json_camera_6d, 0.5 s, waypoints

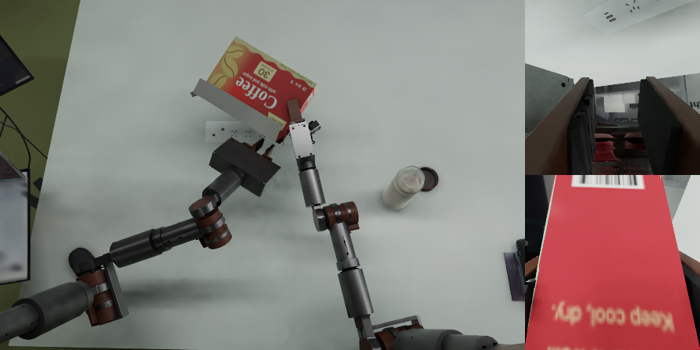R 78 -166 1121, -20 -96 20, 12 18 98, 42. L 6 -69 1137, 46 -47 75, -84 -52 18, 23. Camera 1191, 0 -36 -93
{"right": {"position": [0.078, -0.166, 1.121], "rotation": [0.973, -0.217, -0.079, 0.120, 0.182, 0.976], "gripper": 0.042}, "left": {"position": [0.006, -0.069, 1.137], "rotation": [-0.300, 0.714, 0.633, -0.837, -0.516, 0.184], "gripper": 0.023}}

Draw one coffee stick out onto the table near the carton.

{"right": {"position": [0.074, -0.168, 1.098], "rotation": [0.950, -0.227, -0.216, 0.224, 0.009, 0.975], "gripper": 0.040}, "left": {"position": [0.005, -0.069, 1.138], "rotation": [-0.300, 0.715, 0.632, -0.837, -0.515, 0.184], "gripper": 0.022}}
